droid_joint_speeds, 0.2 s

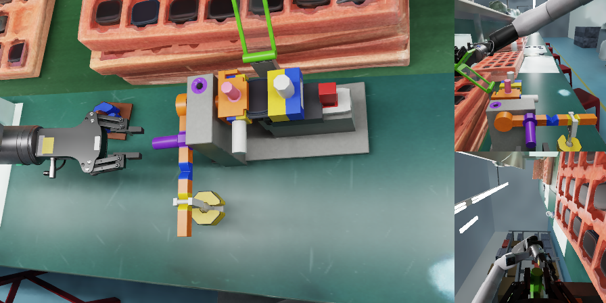R joints 62 28 -86 -40 105 63 69, 490 -25 218, -8 100 1, 0 1 -100, 17. L joints -35 77 81 -96 -56 -35 -52, 286 155 150, 7 -97 -24, -100 -7 0, 30. Camera 149 -197 696, 21 34 -92, 8 -94 -34

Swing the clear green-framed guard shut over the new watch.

[-0.01, 0.21, 0.06, -0.37, 0.08, -0.30, -0.22, 0.83, 0.00, 0.00, 0.00, 0.00, 0.00, 0.00, 0.00, 0.58]
